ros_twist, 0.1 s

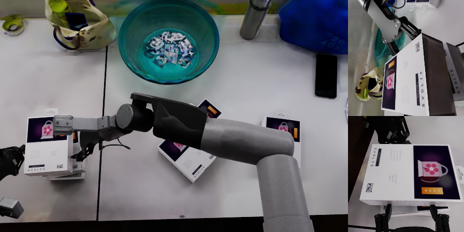R 363 270 155, -6 74 -67, 100 7 -2, 70. L 347 409 167, 75 -48 -45, -54 -4 -84, 0. Camera 147 -9 1021, 32 -1 -95, -2 -100 0

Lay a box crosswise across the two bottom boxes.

right_twist: {linear: {x: 0.017, y: -0.069, z: 0.050}, angular: {x: -0.02, y: -0.03, z: -0.09}}
right_gripper: {position: 0.070}
left_twist: {linear: {x: 0.021, y: -0.070, z: 0.054}, angular: {x: 0.00, y: 0.00, z: -0.07}}
left_gripper: {position: 0.000}
